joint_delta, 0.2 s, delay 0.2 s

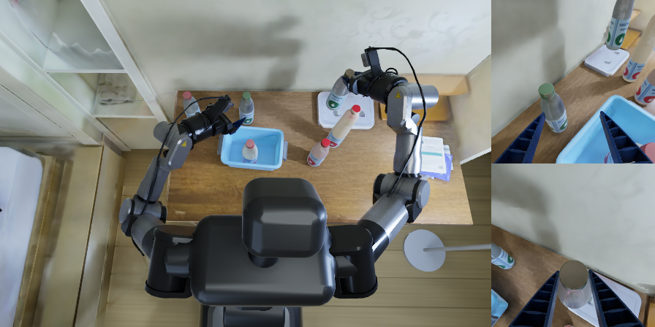R joints -51 -55 -1 -75 111 -73 69, 604 -315 346, 68 36 -63, 46 -89 -1, 38. L joints -28 36 -8 -109 -114 -57 -68, 499 76 270, 59 -69 -43, -76 -65 0, 67. Camera -12 35 1261, 30 1 -95, 1 -100 0

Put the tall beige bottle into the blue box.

R472567558400517489554462 L403465465671465516525502
